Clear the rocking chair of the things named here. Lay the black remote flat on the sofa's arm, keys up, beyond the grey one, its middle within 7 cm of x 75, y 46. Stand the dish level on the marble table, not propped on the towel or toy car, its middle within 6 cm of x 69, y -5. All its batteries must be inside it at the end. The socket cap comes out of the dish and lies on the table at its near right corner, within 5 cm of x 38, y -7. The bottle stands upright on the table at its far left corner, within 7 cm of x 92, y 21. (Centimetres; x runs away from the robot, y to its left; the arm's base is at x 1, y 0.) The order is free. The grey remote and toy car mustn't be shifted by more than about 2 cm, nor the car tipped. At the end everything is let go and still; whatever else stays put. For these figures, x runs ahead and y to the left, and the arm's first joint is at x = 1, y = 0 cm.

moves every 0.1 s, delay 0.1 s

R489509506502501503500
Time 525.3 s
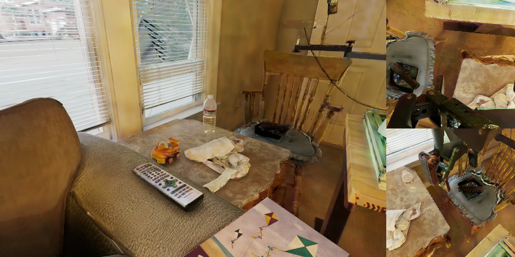C524 R618493451519598497455506411088e686415365

R478517512503502505500
R472523515504502506500
R467527516503503507500
R463529517503503508500
R461530517503504509500
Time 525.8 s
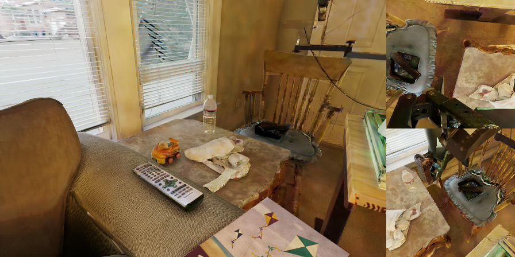C524 R610500456512599502454508411088e683413368

R460530518504504509500
R460530518504504509500
R461530518504504509500
R461530518503504509500
R460530518503504509500
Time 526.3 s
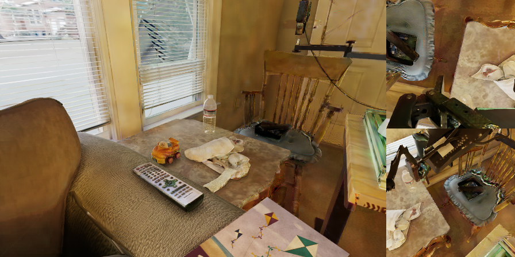C524 R597509462502600508451508413088e677410375

R460530519503504509500
R460530519504504509500
R460531520504504509500
R461531519504504509500
R461531519503504509500
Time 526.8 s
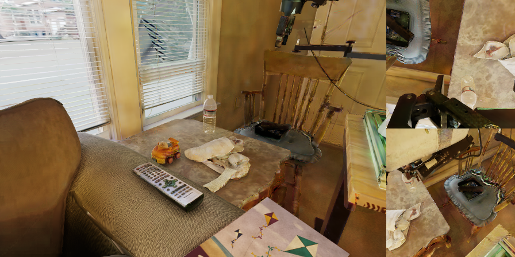C524 R582521470491598515447508415088e665407385

R461531520503504509500
R461530521504504509500
R460530522504504509500
R459530523504504509500
R458529524504504509500
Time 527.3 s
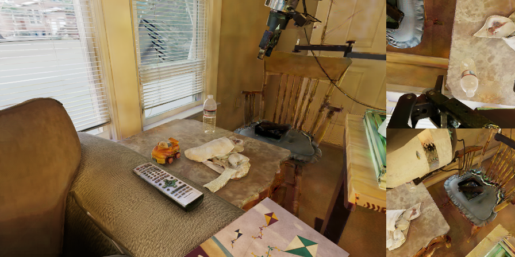C524 R569532475480596520443505418088e652407395

R458529526505503508500
R458530527505503508500
R458530527505502508500
R458531527506502508500
R457531527506501508500
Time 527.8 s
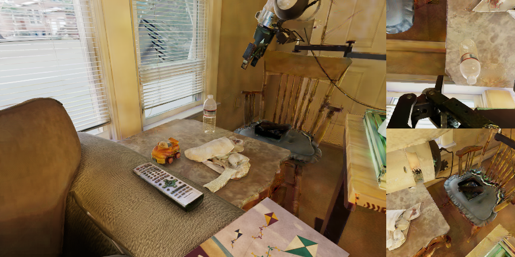C524 R557541481471592526439503421088e637411404

R458532528506501507500
R459532530506501508500
R460531531506502508500
R462529529505502508500
R470523523504502506500
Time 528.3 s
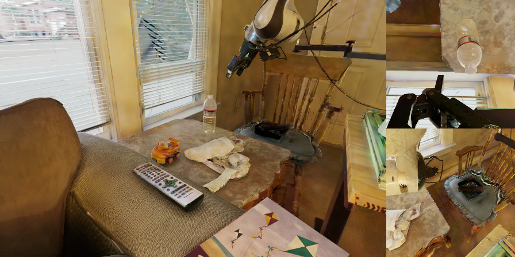C524 R542553489462586533437502423088e623420417

R472519520504501506500
R475514518504501506500
R477512517503501505500
R480510515503501504500
R482508514503501504500
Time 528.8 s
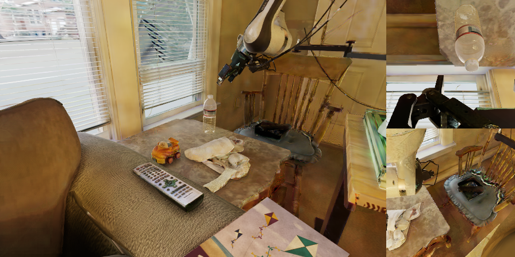C524 R535559493458583536435501424088e616428425

R484506512502501504500
R486506510502500504500
R487505510502501503500
R488505510502500503500
R489503509502500503500
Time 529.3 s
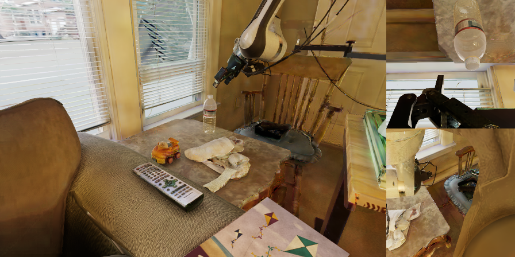C524 R532562495457582538435500424088e614431428

R490502507502500503500
R491501507
R493500506
R494499506
R494498505
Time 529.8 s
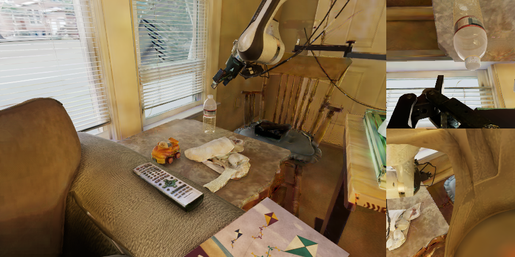C524 R530563496456581539434500425088e613433430

R495498505
R495498504
R496499504
R497500503
R498500501
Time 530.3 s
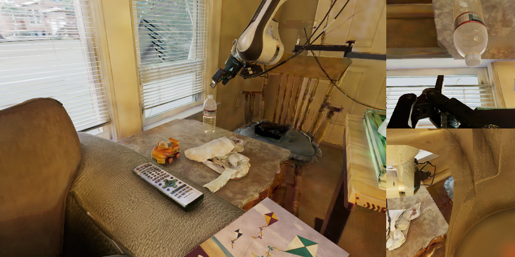C524 R529562497455580539435500424088e613434430

hold
hold
hold
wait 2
R497511503500500500476
R492523505500500500476
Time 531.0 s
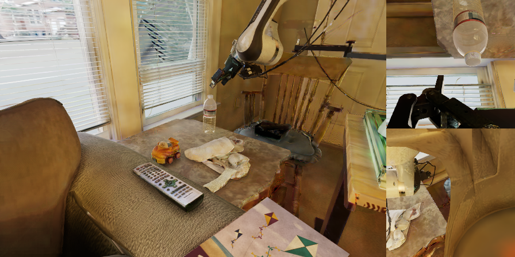C524 R529563497454580539435500424086e612436432

R488532509500500500478
R484537513500500500487
R485533513
R486526514
R489518512
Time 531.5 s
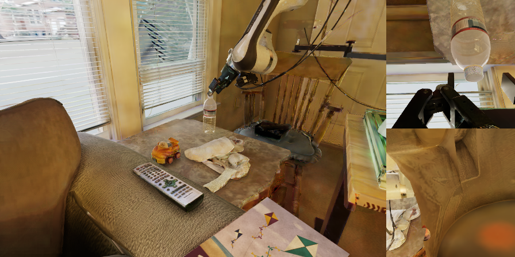C524 R525573499454580538435499424064e608443436

R491511510
R494506507
R496503504
R498501503
R499501502
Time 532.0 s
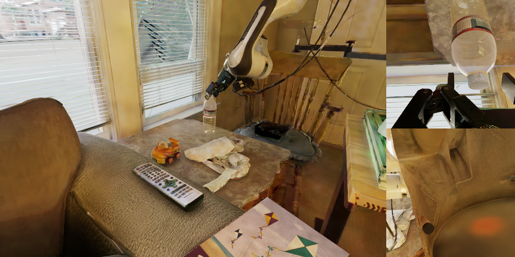C524 R523576501454580538434498425064e607447438

hold
hold
R499501500501500499460
R500501500500500499460
R500500500500500500460
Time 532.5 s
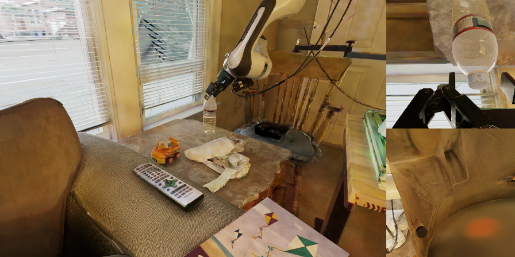C524 R522576502454580539435500424052e606447437

R501500500499501500460
R501500500499501500460
R501500500499501500466
R501500500499500500472
R501500500499500500472
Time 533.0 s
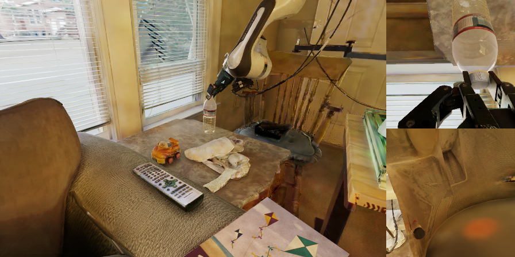C524 R522576502454580539435500424028e605447437

R501500500499500500472
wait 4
R499480498
R498460497
R497450497
R498444496
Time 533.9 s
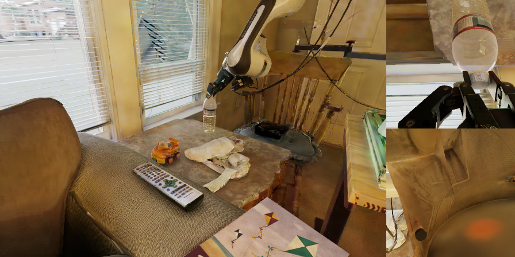C524 R521572503454580538435499424028e606445436

R501456494
R505471492
R507484492
R507491493
R506492494
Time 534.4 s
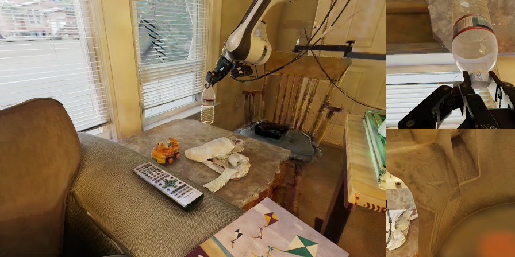C524 R520564502454580538435498424028e609438432

R504490495
R502489496
R501490497
R501494499
R502498500
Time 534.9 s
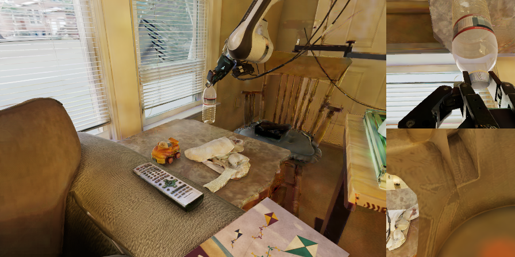C524 R521561501454580538435499424028e609437430

R501501501
R500502502
R499502502
R498501501
R498501501
R498501501
R498501501
R498501501
R498501501
R488485496
R478469492
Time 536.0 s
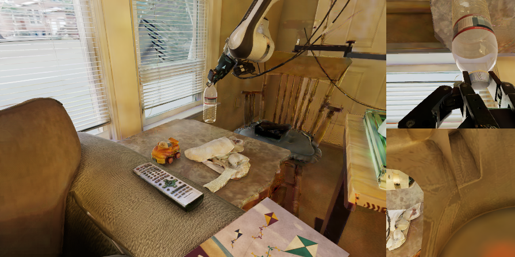C524 R522561501455580539435500424028e609435428

R466465486500498500490
R458467479499496500490
R457474477498495500490
R458485479498495499490
R460494482498495499490
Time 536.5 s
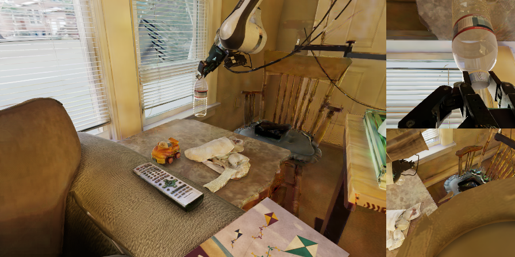C524 R507550493452579538439500421028e604433419

R459499484499495499490
R456502485499495499490
R454505485499494498490
R452506486499494498490
R451506486499494499490
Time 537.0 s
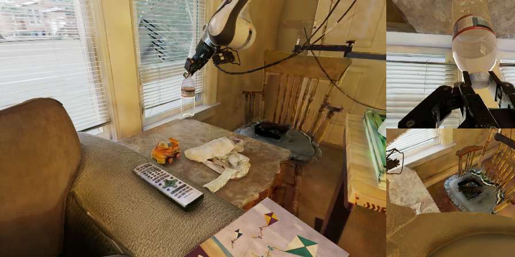C524 R493548485449579533445500417028e599436413

R450506487500494499490
R451506487500494499490
R451507487500494498490
R450506487500493498490
R450506488500493498490
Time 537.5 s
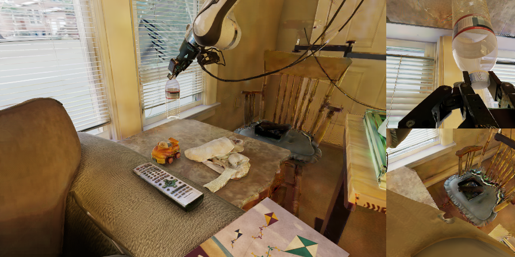C524 R476549476446579529451499413028e593442410

R450506488501494499490
R450506488501494499490
R450507488501494498490
R449507487501493498490
R449507488501493498490
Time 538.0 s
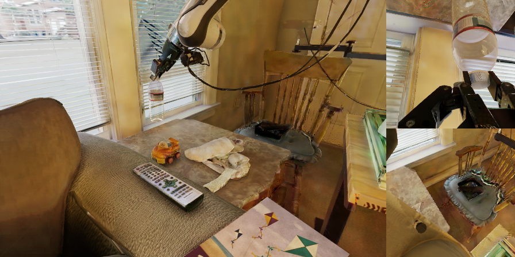C524 R460549468444579524459499409028e587451408

R449507489501494499490
R452516490501494499490
R454525491501495499490
R457530492501495498490
R467540497502496499490
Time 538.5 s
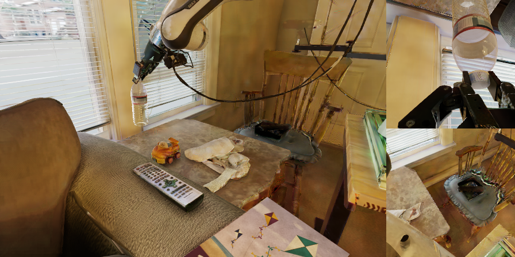C524 R446551461443580520465498406028e582461407

R477545501502498499490
R485546505
R489539506
R491531507
R493524509
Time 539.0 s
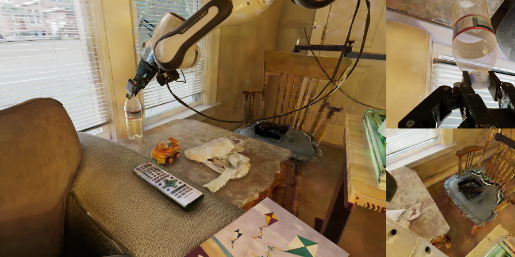C524 R440566458443580519468499405028e578477407

R494520509
R496518509
R497516509
R498515509
R498512509
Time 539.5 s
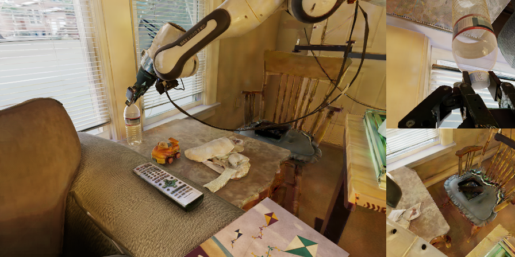C524 R439572458443580519468499405028e577485408

R498512509
R499512509
R499511508
R500509508
R499507508
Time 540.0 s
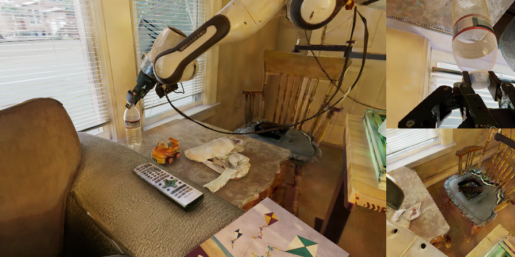C524 R439575458443580519468499405028e577488408

R500505508
R500504508
R500504508
R500504508
R501505507
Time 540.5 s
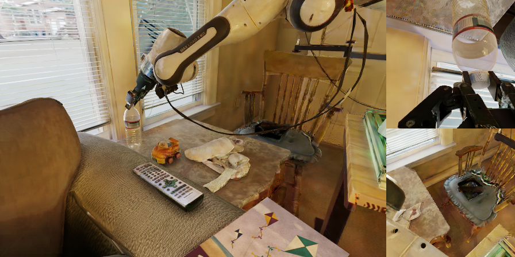C524 R438575459443580519468500405028e577489408

R501504505
R500502502
hold
R499499498
hold
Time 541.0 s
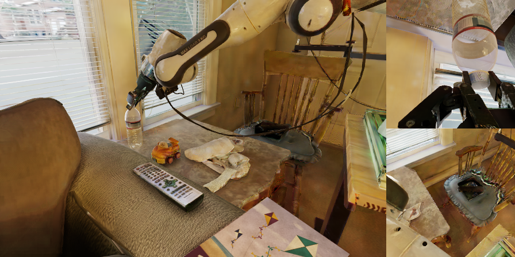C524 R438576461443580520467500405028e577491409

hold
hold
R501501499500499500538
R501501499500499500538
R501500499500499500538
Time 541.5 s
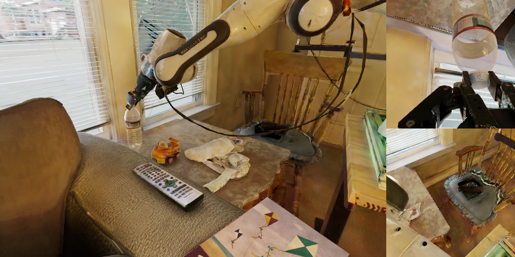C524 R438576461443580520468500405036e578492409

R501501499500499500530
R502502499500500499522
R502503499500500499514
R502503499500500499505
R502503499
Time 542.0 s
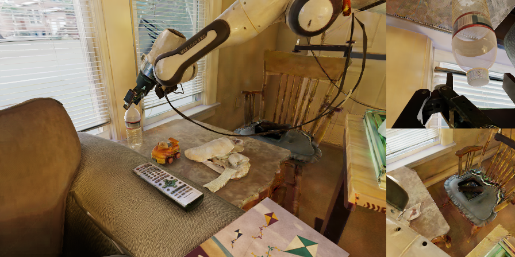C524 R438576461443580520468500405067e578492409

R502503499
R502503499
R502502499
R501501499
hold
hold
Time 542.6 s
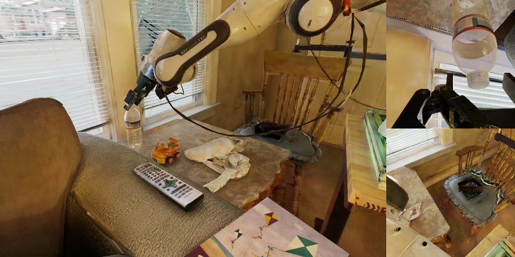C524 R438577460443580520468500405066e577490409

R513488498
R516486497
R530473494500499499500
R541474496499498496513
R551477499499497493513
R556483503498496491511
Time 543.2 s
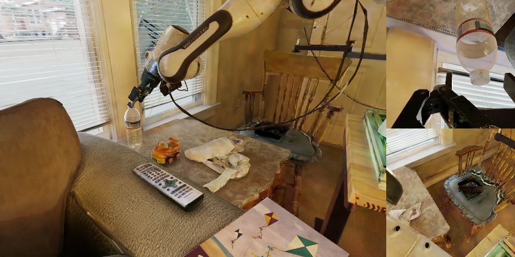C524 R444573461444581520468502405073e578480409

R558492508499495489500
R557500512499495488500
R556506513499495487500
R553508514498494487500
R552508515498494487500
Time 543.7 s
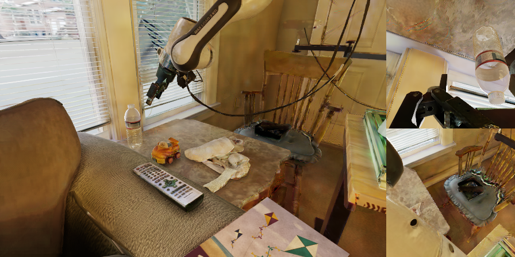C524 R462573467456588518472506404080e582465412

R549507516499494487500
R548506516499494487500
R547506516499494488500
R547506517499494488500
R547506519500494488500
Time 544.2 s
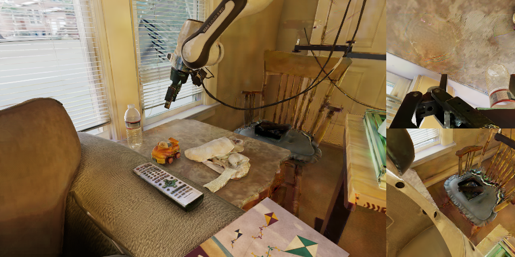C524 R480579475471595515480509402080e585459416

R547506520500494487500
R546505520500494487500
R546505519499494487500
R545506519499495488500
R544506520500495488500
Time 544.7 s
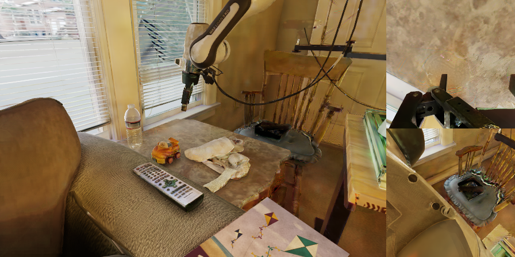C524 R497585482488598514488512401080e587457419

R544506520500494488500
R544506520500494488500
R543507520499494488500
R543507521499494488500
R542508521499494488500
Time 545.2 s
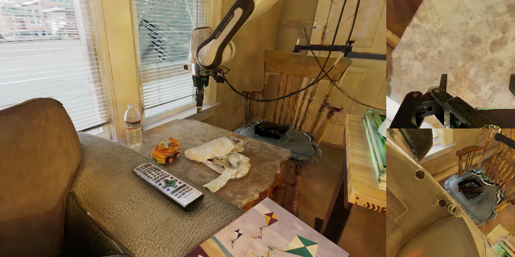C524 R512589489502599514496514401080e589457422

R541510522500495489500
R540512522500495489500
R539514523500494489500
R539515523500494488500
R538515524500494488500
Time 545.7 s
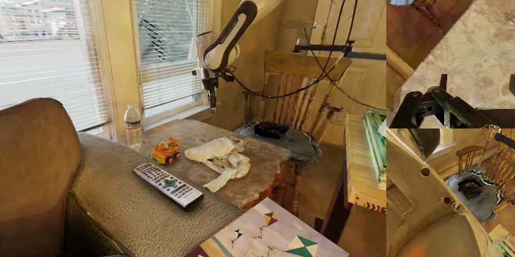C524 R529592497517597514504514401080e590458424

R538515524500494488500
R536514525500494489500
R535515526500494489500
R535515527500494489500
R534515528500494488500
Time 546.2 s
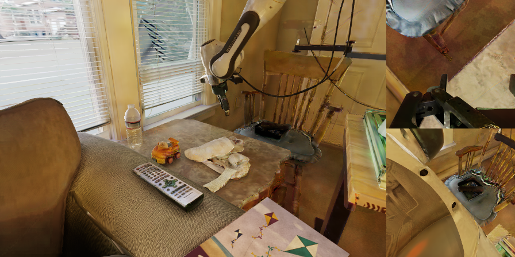C524 R547597504533593516512512401080e590462427

R534516528500494488500
R533516528500494488500
R533517528500494488500
R533517529500494488500
R534517529500494488500
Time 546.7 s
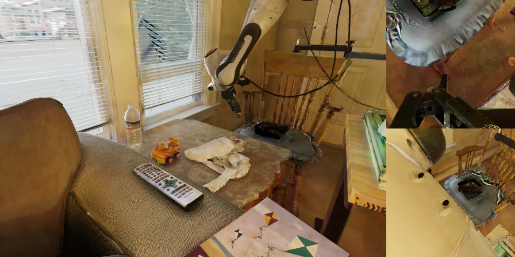C524 R564602513548586518520509403080e589468430

R533517529500494489500
R534517529500494489500
R534517528500494488500
R534517528500494488500
R532517528500495489500
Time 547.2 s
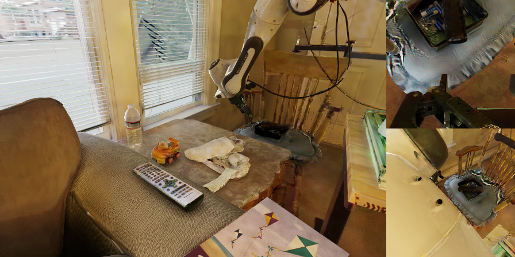C524 R581607521560577522527506404080e590476433

R528516526500495490500
R523515524499495491500
R518513521499496493500
R512511518500496494500
R509509516500497496500
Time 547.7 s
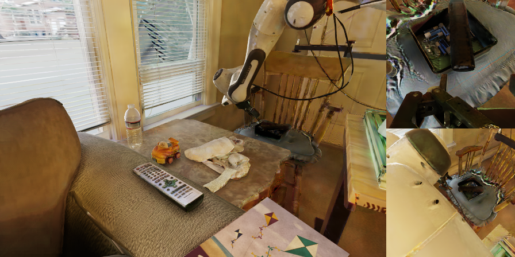C524 R592611527568569524532502405080e590483435

R506508514500497496500
R504507512499498497500
R503507512499498498500
R503507512499498498500
R504507512
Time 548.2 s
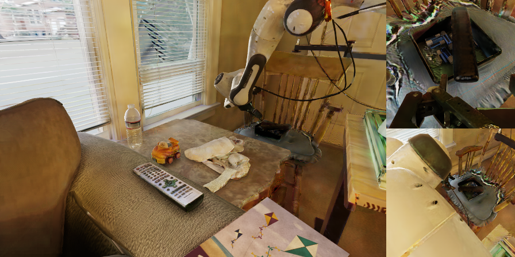C524 R596612530571565526534501406080e591487436

R504507511500498498500
R501507509
R498506508
R496505507
R495504506
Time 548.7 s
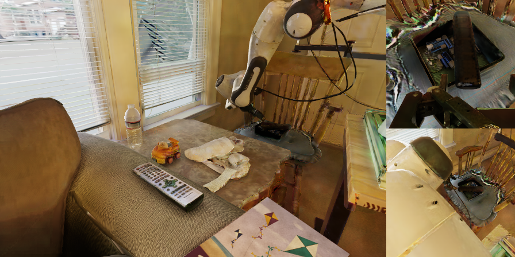C524 R598613531572564527535500406080e591488437

R495504506
R495504506
R497504505
R498504504
R499503502
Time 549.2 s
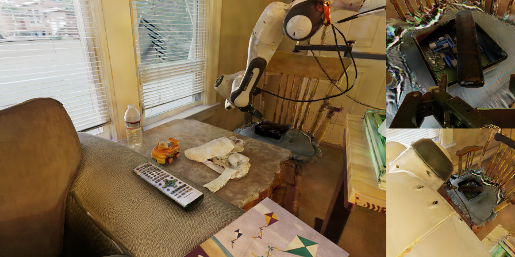C524 R597614533572564527536500407080e591490437

hold
hold
R499500498
R499500498
R500500498
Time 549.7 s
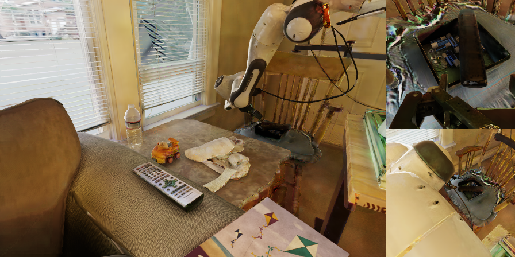C524 R597614533572564528536500407080e592491438

R500500498
R500500498
R500500498
R500500498
R500500498
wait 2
R509512500499500501493
R517524501499500501493
R522531503500499501495
R525537506
R525540509
R520533511502498501500
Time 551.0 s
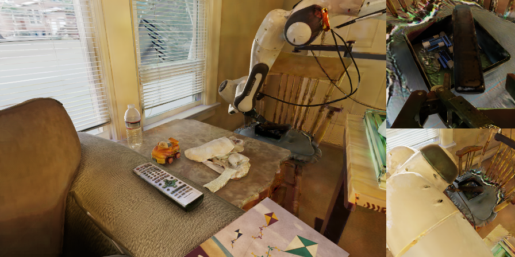C524 R605623532572565525535498406073e594495440

R515526513502498501500
R510519514503497501500
R506515514503497501500
R502510512503497500500
R500507511503497500500e506508504
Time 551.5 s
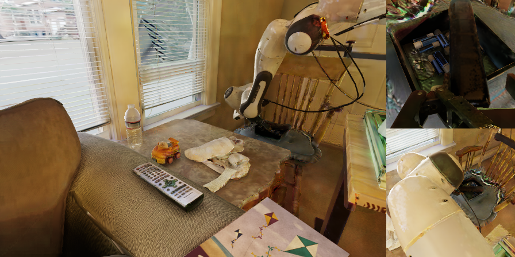C524 R610629534572565524534497406073e597500442

R498504510503497500500e505506503
R498503509503497500500
R498503507503498500500
R498503506503498500500
R498503505503499500460
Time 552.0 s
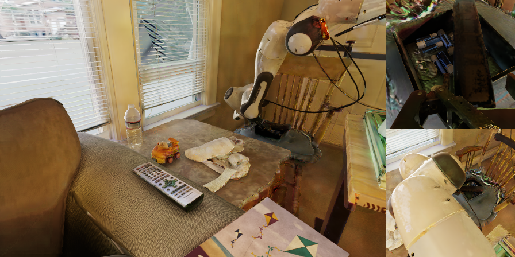C524 R611630535572565526536498407073e598501443

R499504504502499501460
R500503503501499501460
R500502502501500501460
R500500501500500500460
R500500500500500500460
